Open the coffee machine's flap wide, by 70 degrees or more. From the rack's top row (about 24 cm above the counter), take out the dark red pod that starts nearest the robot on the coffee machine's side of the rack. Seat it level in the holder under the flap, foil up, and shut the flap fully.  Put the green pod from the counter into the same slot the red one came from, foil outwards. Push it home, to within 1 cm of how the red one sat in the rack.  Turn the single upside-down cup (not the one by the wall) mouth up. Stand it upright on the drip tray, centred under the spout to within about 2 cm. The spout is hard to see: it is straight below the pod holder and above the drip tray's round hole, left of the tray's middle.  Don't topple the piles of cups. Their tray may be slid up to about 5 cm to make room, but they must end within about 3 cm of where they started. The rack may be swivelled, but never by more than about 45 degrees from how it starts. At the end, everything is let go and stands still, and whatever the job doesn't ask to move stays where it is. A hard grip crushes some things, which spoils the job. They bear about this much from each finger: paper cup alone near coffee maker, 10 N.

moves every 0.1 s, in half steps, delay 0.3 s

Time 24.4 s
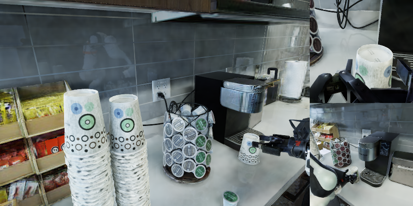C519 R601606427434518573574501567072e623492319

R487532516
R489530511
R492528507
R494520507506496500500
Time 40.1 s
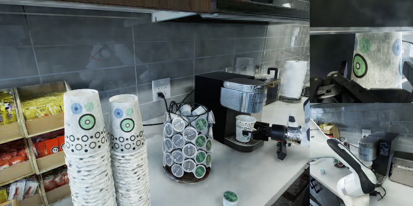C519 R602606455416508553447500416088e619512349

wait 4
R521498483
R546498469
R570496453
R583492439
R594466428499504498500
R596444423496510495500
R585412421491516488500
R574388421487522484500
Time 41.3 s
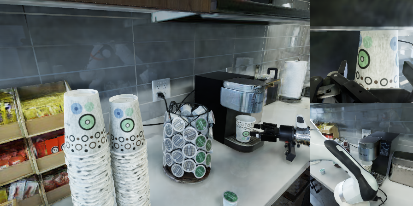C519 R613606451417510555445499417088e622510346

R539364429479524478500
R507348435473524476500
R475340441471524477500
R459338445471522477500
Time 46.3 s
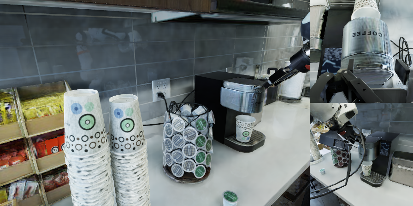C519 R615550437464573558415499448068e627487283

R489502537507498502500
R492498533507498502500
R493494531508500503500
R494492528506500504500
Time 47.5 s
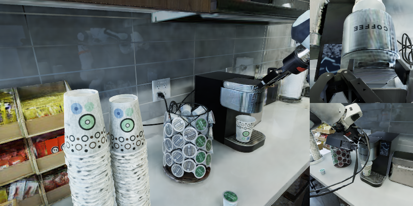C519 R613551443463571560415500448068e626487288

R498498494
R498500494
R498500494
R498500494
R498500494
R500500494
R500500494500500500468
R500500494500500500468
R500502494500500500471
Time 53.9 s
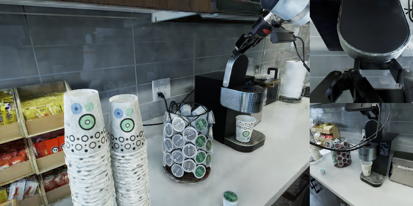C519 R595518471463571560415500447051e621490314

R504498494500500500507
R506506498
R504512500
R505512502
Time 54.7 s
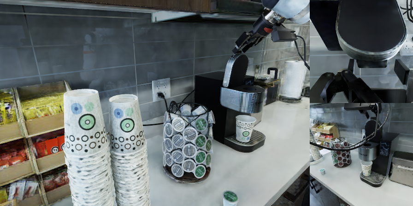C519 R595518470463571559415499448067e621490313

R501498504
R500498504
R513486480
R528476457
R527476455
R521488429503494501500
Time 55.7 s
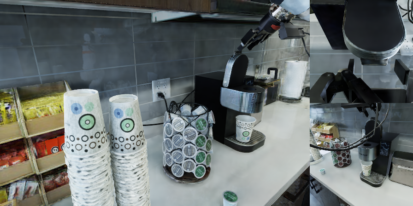C519 R599515464462570561415501447067e622488306

R494534388510486509500
R493526412509490507500
R488528415510488509500
R481530415511486511500
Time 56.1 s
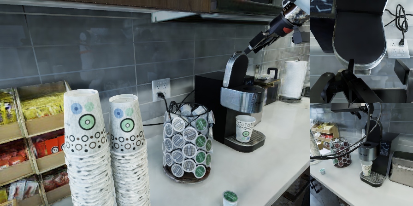C519 R600519451456567560420500441067e624487294

R479536409513484512500
R485526429510490509500
R479530426511488513500
R471534427515484516500
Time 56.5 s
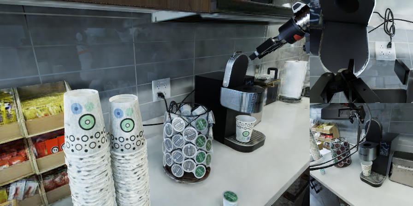C519 R598524438448562559424499434067e627487282

R465544422516480518500
R474534439512486515500
R468536442513486516500
R461538445516484518500
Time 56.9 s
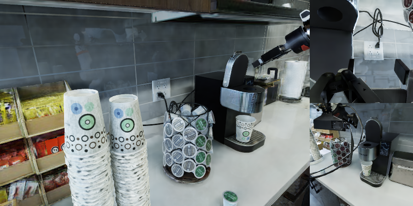C519 R595530430441557557429498429067e630488274

R454546443517480521500
R451554442518478523500e563518479
R449556443518478523500e566516487
R450552444518478523500
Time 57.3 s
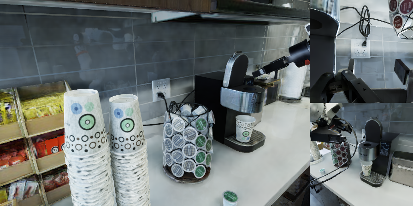C519 R590537422432548555436497423067e635490270

R448550445518478525500
R446548446518478525500
R446544446518478525500
R446544450517478526500
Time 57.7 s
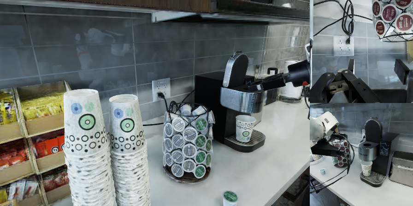C519 R583548414421537549446497416067e642491270

R445544453517478526500
R448542460516478524500
R461532477514484518500
R464526497509490512500
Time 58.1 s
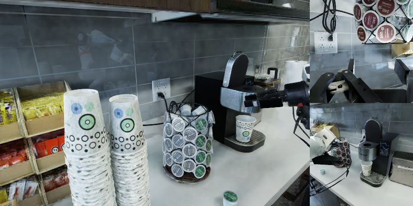C519 R573558404411522541458498409067e647492273

R466518511507496508500
R464514518505498507500
R467514520504498505500
R474510521
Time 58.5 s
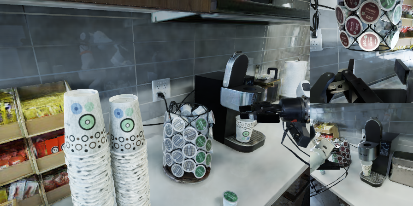C519 R569564401408516537463499407067e647491278

R479506523
R482500524
R482498526504498505500
R482496526504498505500
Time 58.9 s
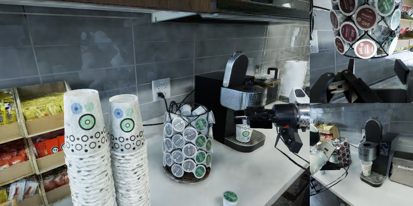C519 R564568401408515536464499407067e645490282

R485498527
R489496526
R492492524
R494486524
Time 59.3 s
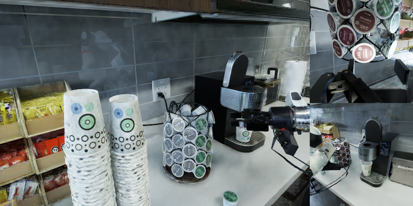C519 R562569401407514535465499406067e643489285

R497484525
R498484522
R497488520
R499494513
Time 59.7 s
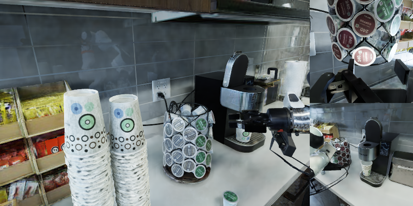C519 R561570401407514535465499406067e642489287

R498498507
hold
hold
hold
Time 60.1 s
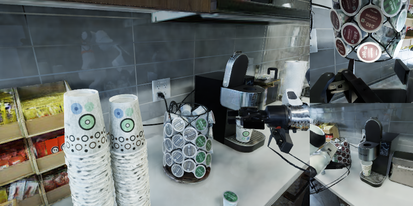C519 R561568404407513535465500406067e641489288

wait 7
R479502506
R463504515
R452508521
R451514524
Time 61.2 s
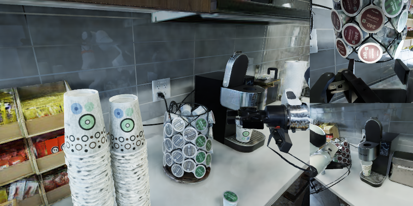C519 R561568404407512535464500407067e641488289

R454518525
R460518524500496496500
R468516521
R473514519
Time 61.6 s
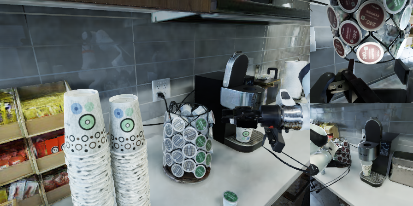C519 R555568406407510536464499407067e639488292

R474512517
R474510515
R471510514
R475510512
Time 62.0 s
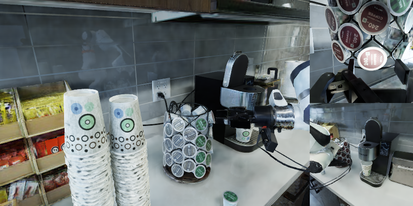C519 R551569408407511534465500406067e635488295

R481510512
R487510510
R488508509
R490508506
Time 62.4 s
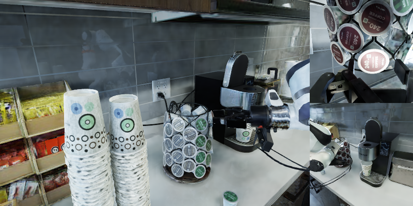C519 R549569409407511534465500406067e634488297

R490506506
R491508506
R495506504
R499504503
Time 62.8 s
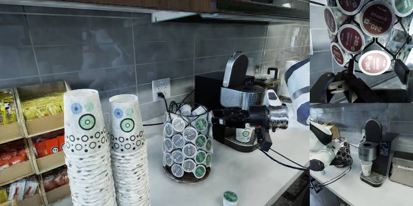C519 R548569409407511534466500406067e633488297

hold
R504498500
R504498500
R504498500
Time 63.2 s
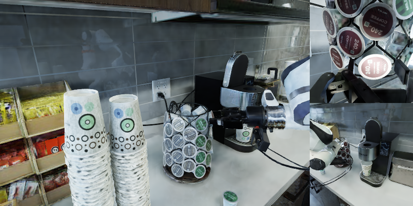C519 R547570410407512534466500406067e632487298

R504498499
hold
hold
hold
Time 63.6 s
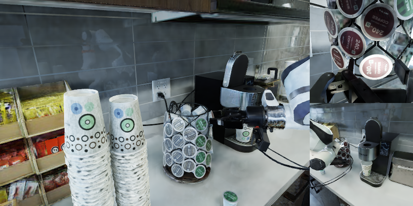C519 R548570410407512534466500406067e631487298

hold
R501498497498500501473
R501498497498500501473
R501498497498500501476
R501498497498500501486
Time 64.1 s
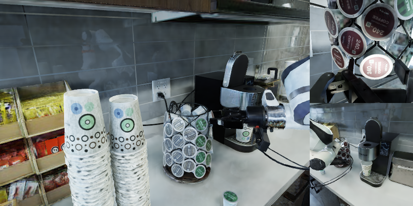C519 R548570410407512534466500406063e631487298

R501498497498500501493
R501498497498500501493
R501498497500500500493
hold
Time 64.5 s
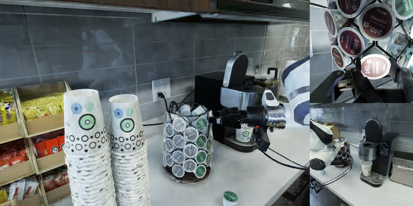C519 R548570410407512534466500406047e631487298

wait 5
R509496494
R517492493
R530488488
R541484484
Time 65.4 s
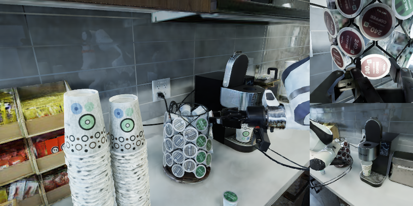C519 R548570410407512534466500406047e632487298

R554478479
R563474475
R577468476497504497490
R587464481495508493490
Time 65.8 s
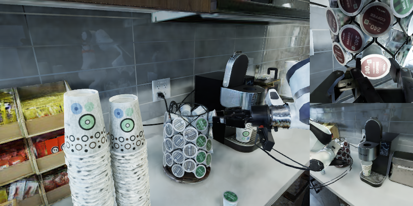C519 R553568408407513534465501406047e636488293

R576466485495508493490
R578464491494512490490
R578468495490516485490
R580470501487518479490
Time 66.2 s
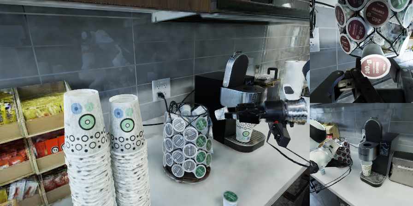C519 R564563407408515537463500407047e642489285

R575462511483520474490
R571458521479522469490
R554458534473524465490
R543458548471524464490
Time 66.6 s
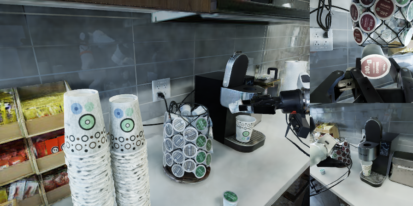C519 R576557408414524544454500411047e646492274

R529462557468524463490
R521468565466522462490
R520474572465522460490
R520480578463522461490
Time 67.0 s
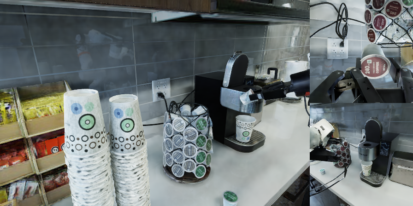C519 R585548411427546550443498418047e642492266

R519482581461522462490
R520484583459522462490
R523488586459522462490
R526490588458522465490
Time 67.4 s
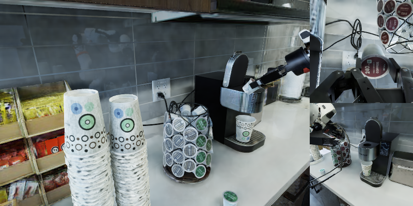C519 R588541417441563551434499425047e634491267

R532498597458522465490
R537504606456522466490
R543518614458518469490
R546532617459516473490
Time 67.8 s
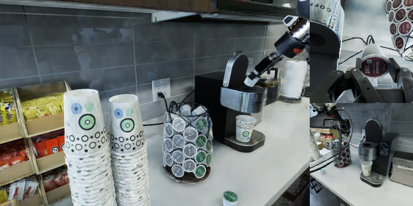C519 R592536426463582544425501434047e626488279

R546540615463514478490
R539546605469512482490
R531544589475510486490
R522540573479506489490
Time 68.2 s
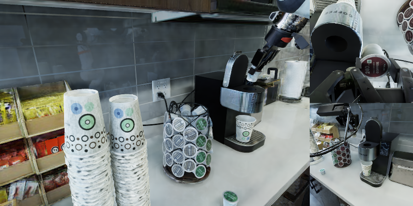C519 R599536438477592533419501441047e622487296

R517534560481504490490
R515530548482504492490
R512530542484504493490
R510530537486502493490
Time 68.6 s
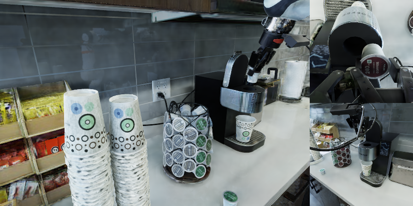C519 R603539446482594528417501444047e621489307

R511532534486502493490
R511534532486502493490
R511534532487502494490
R507534529487502494490
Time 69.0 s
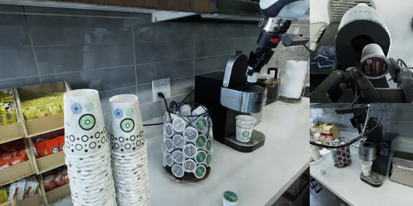C519 R604540450485596525416501445047e621490313

R505532524488500496490
R504530520490500496490
R502528516490500497490
R501528514492500497490
